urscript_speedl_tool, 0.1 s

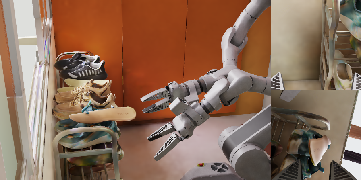R 41 667 1355, -92 19 -33, -11 -96 -24, 50. L 68 760 1179, -76 65 -10, -14 0 99, 119. Base. Camera 792, 0 41 91, 100 0 0

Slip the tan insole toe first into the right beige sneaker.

speedl(in_tool([-0.005, -0.054, 0.086, -0.51, -0.12, -0.87]), a=5) # right
rq_move(149) # right
speedl(in_tool([0.000, 0.000, 0.000, 0.00, 0.00, 0.00]), a=5) # left
rq_move(3) # left
set_base([0.000, 0.000, 0.00])
